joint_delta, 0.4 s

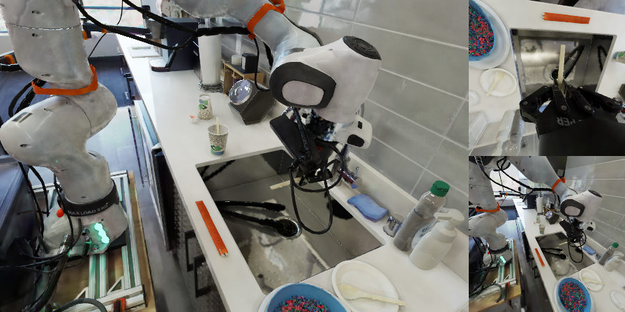R joints -36 5 11 -124 13 125 -35, 501 -186 380, 2 20 -98, -3 98 20, 15. Camera 125 -607 806, 33 75 -57, 93 -37 5

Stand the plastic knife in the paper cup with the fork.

R574300531303651509224485
